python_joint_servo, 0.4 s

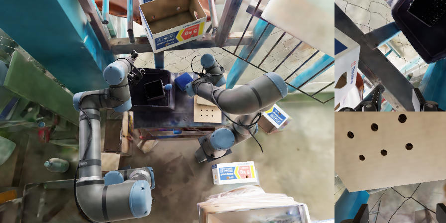R joints -84 -99 -133 -27 65 -130, 470 -501 669, 20 -38 -90, 73 67 -12, 88. L joints -103 -80 -104 -47 81 135, 500 5 1028, 54 -30 -79, -32 79 -52, 44. Camera -101 50 2031, 28 -11 -95, -36 -93 0
right.servo_j([-1.468, -1.736, -2.330, -0.470, 1.134, -2.275])
right.gripper.move(0.088)
left.servo_j([-1.806, -1.392, -1.821, -0.825, 1.417, 2.350])
left.gripper.move(0.044)

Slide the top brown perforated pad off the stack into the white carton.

left.servo_j([-1.725, -1.145, -2.249, -0.570, 1.319, 2.233])
left.gripper.move(0.045)
